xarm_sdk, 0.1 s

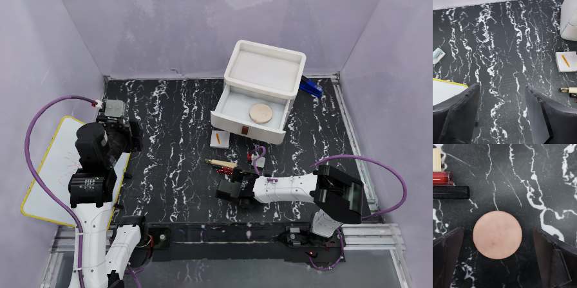R 178 -85 34, 68 -21 -70, -26 -97 3, 80. L 251 286 323, 94 -14 -31, -14 -99 -1, 54. Camera -178 32 975, 50 0 -87, -1 -100 -1
right.set_servo_cartesian([178.0, -85.1, 33.9, 177.2, -45.6, -12.9])
right.set_gripper_position(747)
left.set_servo_cartesian([251.1, 285.6, 322.8, -179.0, -71.9, -9.2])
left.set_gripper_position(502)

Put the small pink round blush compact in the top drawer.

right.set_servo_cartesian([177.0, -83.4, 24.1, 177.7, -45.3, -13.3])
right.set_gripper_position(738)
left.set_servo_cartesian([251.0, 285.6, 322.8, -179.0, -71.9, -9.2])
left.set_gripper_position(505)
